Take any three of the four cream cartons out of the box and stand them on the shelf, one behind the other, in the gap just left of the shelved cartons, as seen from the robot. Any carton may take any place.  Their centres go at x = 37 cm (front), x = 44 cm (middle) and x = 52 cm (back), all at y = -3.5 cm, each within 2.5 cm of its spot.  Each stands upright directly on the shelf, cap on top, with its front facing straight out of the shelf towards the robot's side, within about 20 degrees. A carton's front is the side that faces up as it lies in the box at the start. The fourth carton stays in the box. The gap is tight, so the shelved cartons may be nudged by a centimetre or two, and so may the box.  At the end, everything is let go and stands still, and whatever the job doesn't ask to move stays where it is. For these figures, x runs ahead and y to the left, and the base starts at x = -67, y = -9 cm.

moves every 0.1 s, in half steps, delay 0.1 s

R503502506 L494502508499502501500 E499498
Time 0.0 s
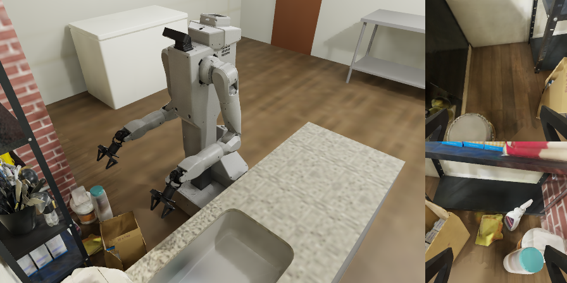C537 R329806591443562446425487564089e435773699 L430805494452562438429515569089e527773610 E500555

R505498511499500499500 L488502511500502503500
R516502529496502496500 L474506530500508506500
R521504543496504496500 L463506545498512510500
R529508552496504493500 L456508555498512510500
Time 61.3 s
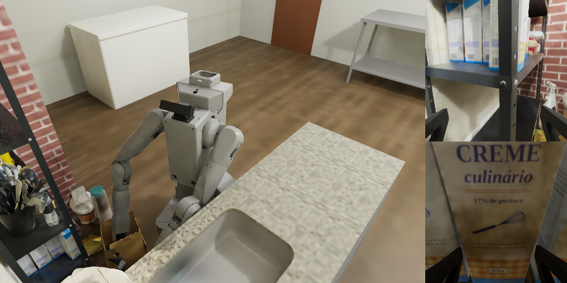C537 R354952532494598516410502457071e365807581 L363852448406479527528501596089e468793496 E500555

R501516497
R505518498
R506514495
R506514495
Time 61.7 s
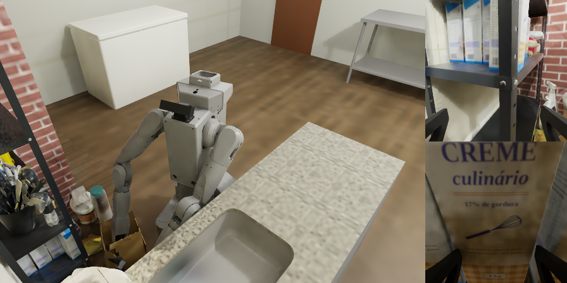C537 R353954532495598517409503458071e368808579 L363852448406479527528501596089e468793496 E500555

R506516495
R506514495
R506512495496494502500
R506512495495494503500
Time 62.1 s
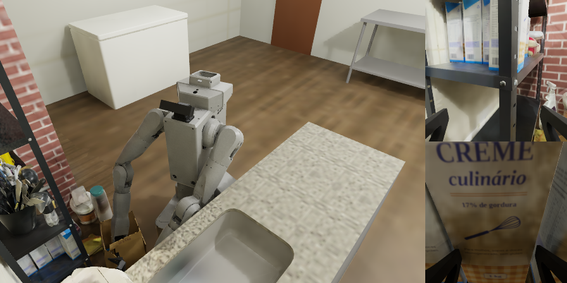C537 R353954532496598519409504459072e369809577 L363852448406479527528501596089e468793496 E500555

R506512495495494503500
R505512496495496503500
R505512497495496503500
R505512497495496503500
R505512497495496503500
R505512497495496503500
R505512497495496503500
R505512497495496503500
R505512497495494503500
R505512497495494503500
R504508498495496503500
R504504498495496503500
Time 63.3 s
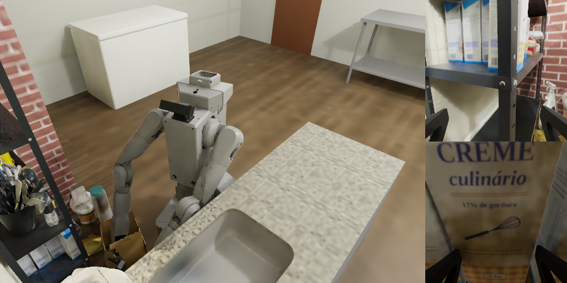C537 R353954532496598519409504459072e369809578 L363852449406479528528501596089e468793496 E500555

R501494497495496504500
R497486497
R490472498
R488462497
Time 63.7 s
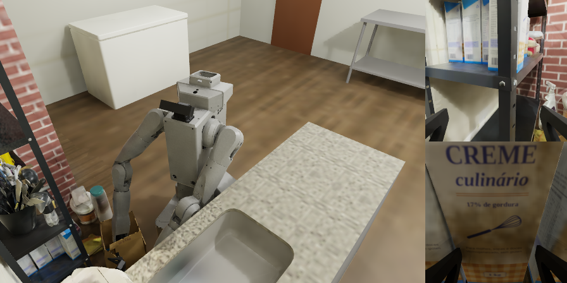C537 R355952531494598516410502456072e365806581 L363852449406479528528501596089e468793496 E500555

R479458498
R474456492
R477464493
R485474496
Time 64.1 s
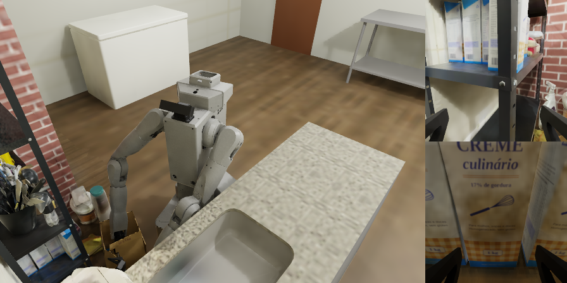C537 R351944531494598517410502456072e359802584 L363852449406479528528501596089e468793496 E500555

R493488499
hold
hold
hold
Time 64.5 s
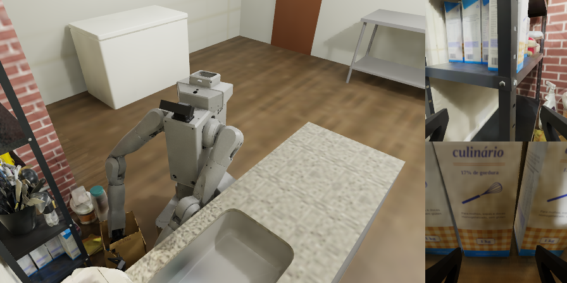C537 R350942532493598517410501456072e357801585 L363852449406479528528501596089e468793496 E500555

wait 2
R505504497
R508506498
R519514498
R525520497
R524524500501502497500
R519526502
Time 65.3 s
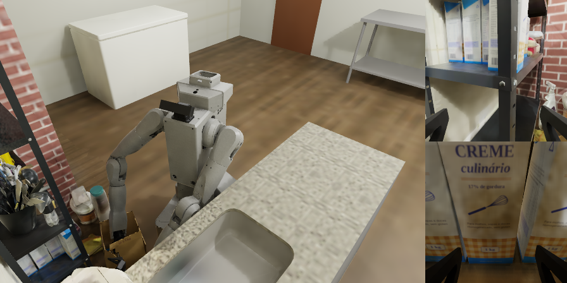C537 R354945530493598516410501456072e359802584 L363852449406479528528501596089e468793496 E500555

R508518503
R505516502
R503518501
R501516502
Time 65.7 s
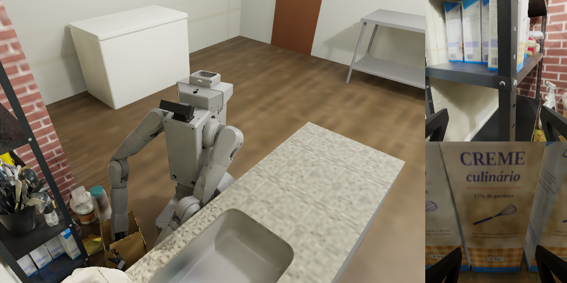C537 R354947530494598516410501457072e362804582 L363852449406479528528501596089e468793496 E500555

R505516502
R503516503
R504516505
R504514505
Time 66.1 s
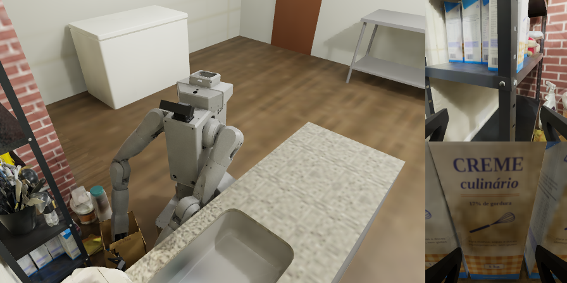C537 R354950529494599516409501458072e364806581 L363852449406479528528501596089e468793496 E500555

R504512505
R502508504
R502506504
R502504504
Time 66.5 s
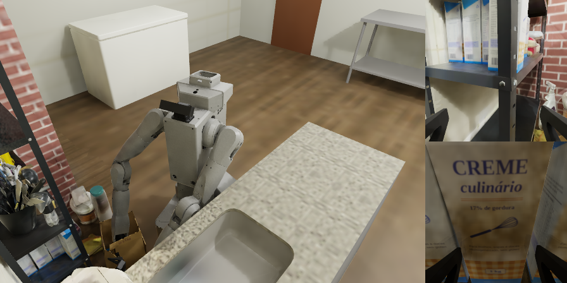C537 R355951529494599516409502458072e365807580 L363852449406479528528501596089e468793496 E500555

R502504504
R502504504
R502504504
R502504504
R502504504
hold
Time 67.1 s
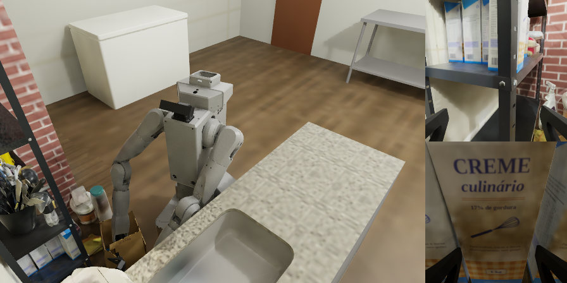C537 R355951530494598516409502458072e366807580 L363852449406479528528501596089e468793496 E500555

hold
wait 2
R500504500
R500506500
R500510500
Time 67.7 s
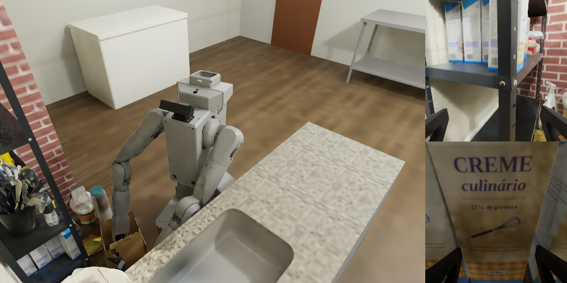C537 R354952530494598516409502458072e366807579 L363852449406479528528501596089e468793496 E500555

R502514499
R503516501500498500500
R504516500
R504514500
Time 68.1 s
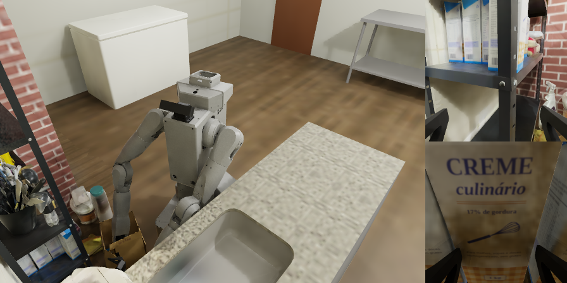C537 R354954530495598517410502457072e368808578 L363852449406479528528501596089e468793496 E500555

R504512500
R505512502
R505510502
R504510500
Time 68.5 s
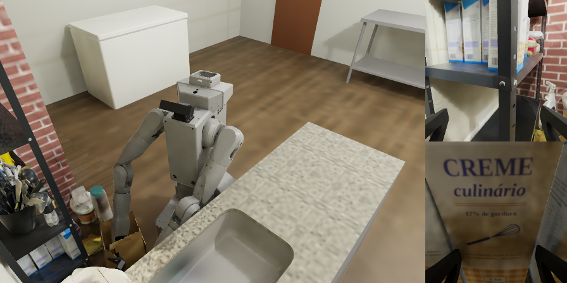C537 R354954530496598518409504458072e369809577 L363852449406479528528501596089e468793496 E500555

R504510500
R504508500
R506508499
R504510500
R503510501
R504510500
R504510500
R506508499
R504508500
R504510500
R503510501
R506510499
R504510500
R504510498
R499510498
R497510497496496502500
R494512496497496503500
R492512493495496504500
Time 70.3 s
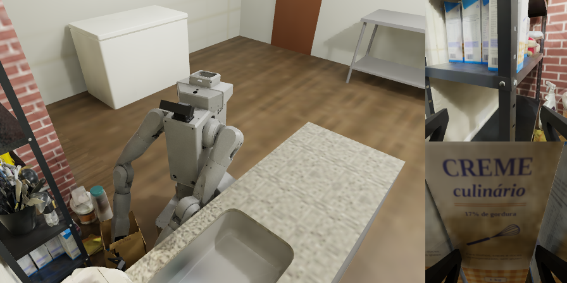C537 R354954530497598519409505459072e370809576 L363852449406479528528501596089e468793496 E500555

R490510493495494504500
R490510493494494505500
R490510493494494507500
R490510493494496507500
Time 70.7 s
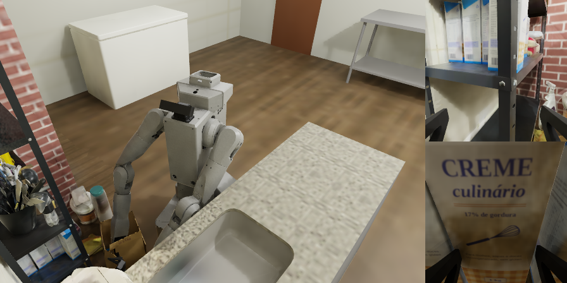C537 R354954530498598519409506459072e370809575 L363852449406479528528501596089e468793496 E500555

R490510493494496507500
R490510493494496507500
R490510493494494507500
R491510495494494507500
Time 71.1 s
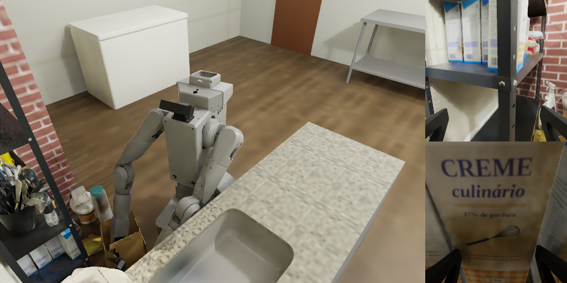C537 R354954530498598520409507459072e371809575 L362852449406479528528501596089e468793497 E500555

R489510496493494508500 B500500506
R489510501494496507500 B500500509
R488510503495496507500 B500500508
R487510502494496507500
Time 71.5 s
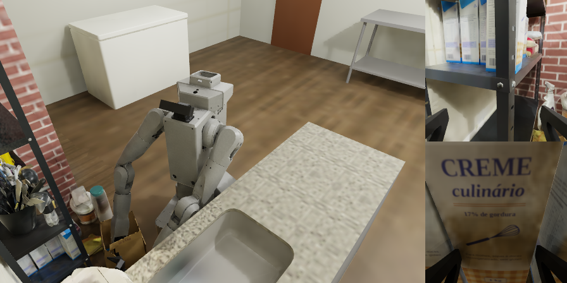C537 R354954530498598519409506459072e371809576 L362852450406479528529501596089e467793497 E500555

R490510498494496507500
R489510496494496507500
R489510496494496507500 B500500507
R488510499494496507500 B500500508
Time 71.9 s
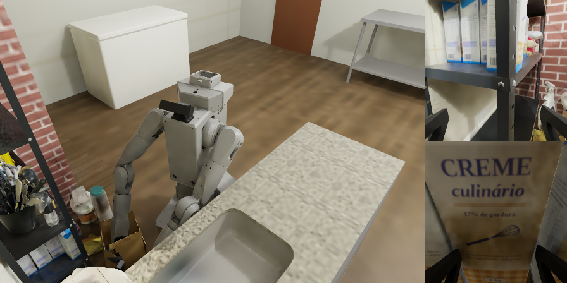C537 R354954530498598519409506459072e371809576 L362852450406479528529501596089e467793497 E500555

R487510502494496507500 B500500506
R488510499494496507500
R489510496494494507500
R489510496494494507500
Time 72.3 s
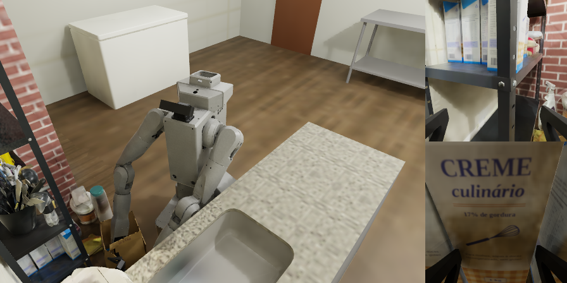C537 R354954530498598519409507459072e371809575 L362852449406479528528501596089e467793497 E500555

R490510498494496507500 B500500508
R487510502494496507500 B500500509
R487510502495496509500
R490510498494496507500
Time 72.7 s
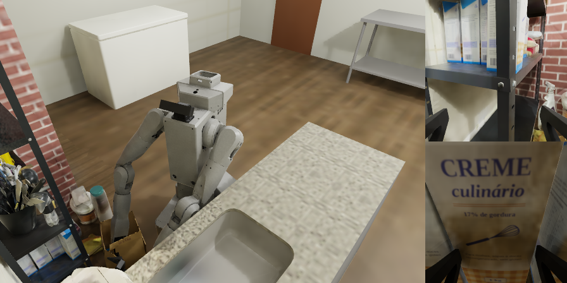C537 R354954530498598520409507459072e371809575 L362852449406479528528501596089e467793497 E500555

R489510496494494507500
R489510496494494507500
R489508496494496507500 B500500505
R486508498494496507500 B500500506
R482506500494496507500 B500500506
R479504499494496507500 B500500505
R476502500494496507500
R473502499494496507500
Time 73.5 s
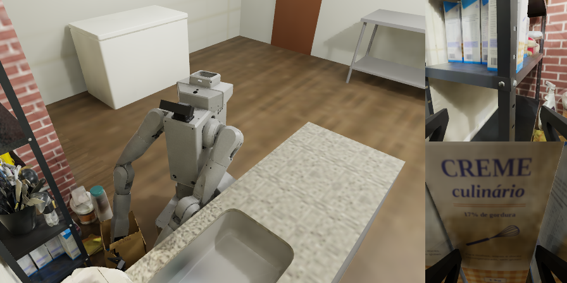C537 R354954530498598519409507459072e370809575 L362852449406479528528501596089e468793497 E500555

R474502497494496507500
R476500496494498507500
R478502495494498507500
R480502494494498507500
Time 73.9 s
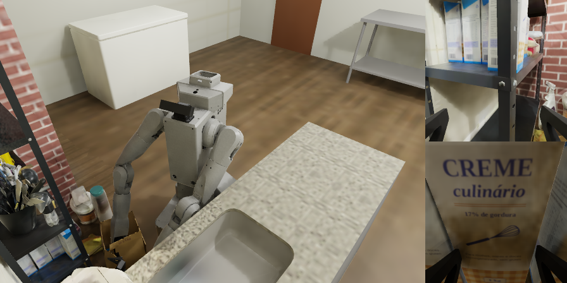C537 R354954530499598519409507458072e370809576 L362852449406479528528501596089e468793497 E500555

R480502496496498506500
R479502497497498508500
R480502496497498508500
R480502494494498507500
R480502494494498507500
R479502497496498506500
R479502497497498508500
